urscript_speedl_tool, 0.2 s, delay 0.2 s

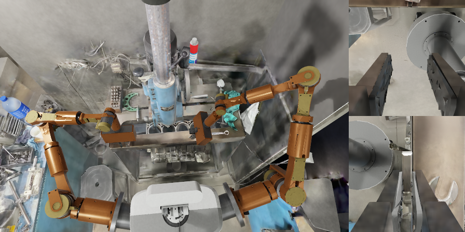R 90 1002 430, -37 93 -4, -9 1 100, 5. L -289 993 381, 0 99 -15, 100 1 8, 23. Camera 1084, -1 87 49, 100 1 0

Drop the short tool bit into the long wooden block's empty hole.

speedl(in_tool([0.000, 0.000, 0.000, 0.00, 0.00, 0.00]), a=5) # right
rq_move(255) # right
speedl(in_tool([0.057, 0.216, 0.089, -0.60, 0.14, 0.07]), a=5) # left
rq_move(186) # left
